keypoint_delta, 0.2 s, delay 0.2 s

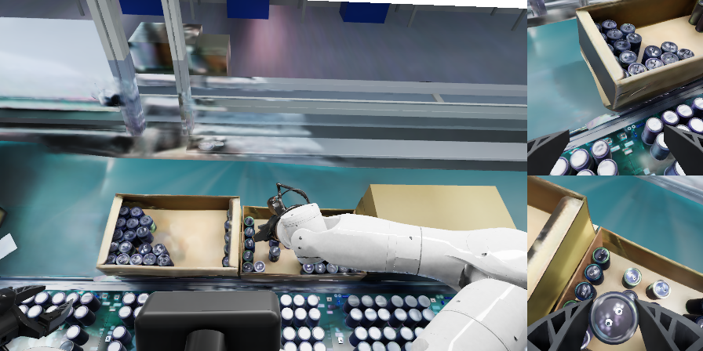R 50 706 475, -22 77 60, 90 -8 44, 34. L -456 724 285, 28 60 75, 93 3 -37, 90. Camera 951, 3 73 69, 100 -3 0

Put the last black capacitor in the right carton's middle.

R561590500521497513501501495
